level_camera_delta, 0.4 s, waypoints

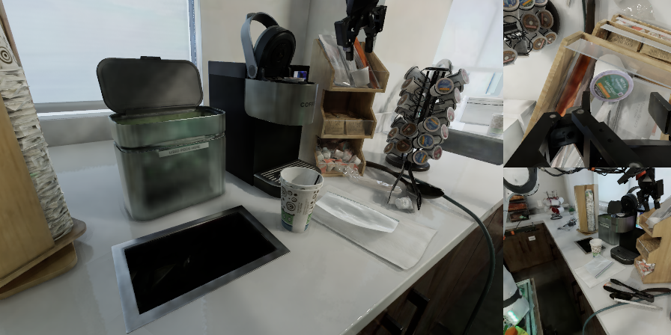R 290 -23 725, 28 92 27, -87 36 -35, 61. Camera 340, 2 41 91, 100 -5 0

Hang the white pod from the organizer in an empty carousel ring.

R513531512498503502499
